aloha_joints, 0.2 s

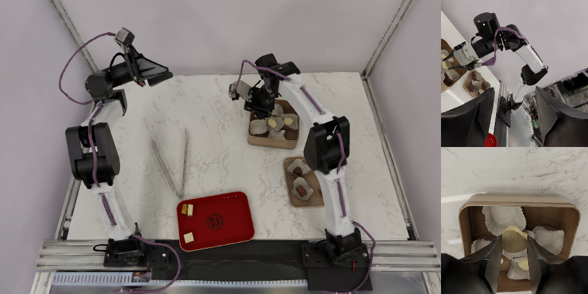R joints 22 136 131 -68 -16 -61, 472 -94 106, 16 39 -91, 99 -10 13, 30. L joints 8 119 88 83 78 -113, 443 194 353, 26 -95 18, -50 3 87, 51. Camera -160 11 969, 49 3 -87, 1 -100 -3
[0.137, 2.081, 1.542, 1.456, 1.360, -1.980, 0.59, 0.375, 2.369, 2.282, -1.181, -0.282, -1.064, 0.34]

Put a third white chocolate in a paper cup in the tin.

[0.137, 2.081, 1.542, 1.456, 1.360, -1.980, 0.60, 0.380, 2.388, 2.274, -1.173, -0.282, -1.053, 0.27]
